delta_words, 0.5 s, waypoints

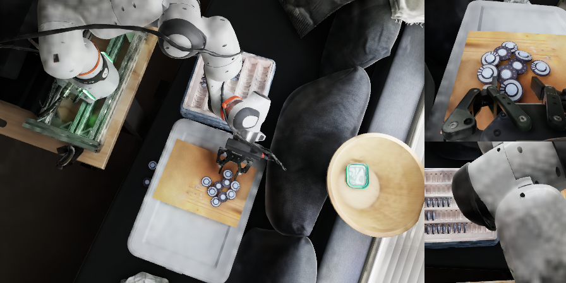R 60 1354 167, -34 58 -74, -93 -11 35, 60. Camera 1200, 0 98 22, 100 0 0

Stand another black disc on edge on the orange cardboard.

R right 5 down 13 away 2 ccw 1 tipright 1
